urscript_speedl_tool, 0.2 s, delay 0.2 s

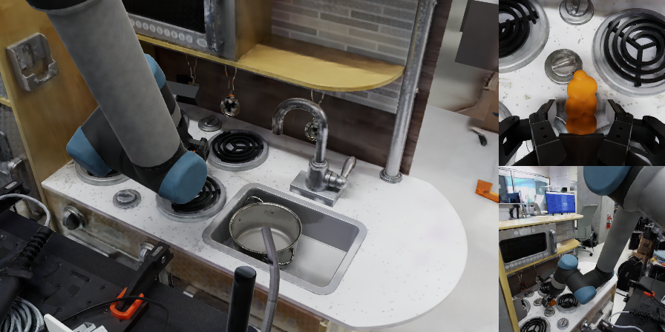R -134 678 854, 14 90 41, 94 0 -34, 60. Camera 701, 0 63 77, 100 0 0

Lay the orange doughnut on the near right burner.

speedl(in_tool([0.001, 0.001, -0.001, 0.00, 0.00, 0.00]), a=5)
rq_move(75)
